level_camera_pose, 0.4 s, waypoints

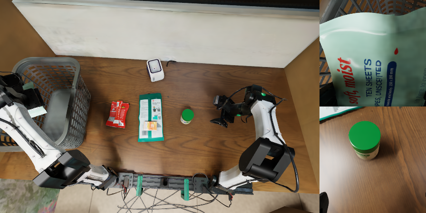R 288 744 294, -62 76 19, 30 0 96, 97. L -503 579 267, -40 83 38, 85 19 48, 71. Camera 908, 2 92 40, 100 -2 0
R572686323438576519530500596097 L374645317460583538585519548071

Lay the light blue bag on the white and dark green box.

R572686323438577519530500596097 L399624321449576541574513566066
